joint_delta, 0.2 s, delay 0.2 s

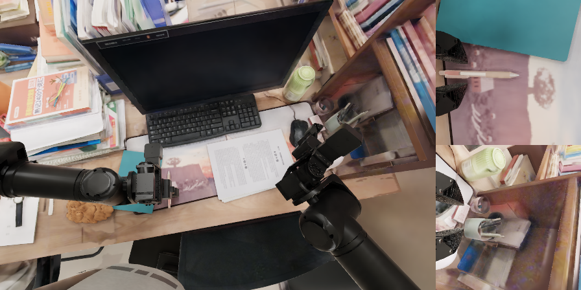R joints -16 -67 41 -122 -86 -5 -76, 491 -409 213, 69 -49 -53, -57 -82 0, 35. L joints -48 38 -94 -116 140 -10 78, 229 50 17, -8 -3 -100, 27 -96 0, 29. Camera 250 -125 780, 25 4 -97, 18 -98 1

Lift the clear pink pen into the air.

R500500500500500500500501 L498495498504499501501471
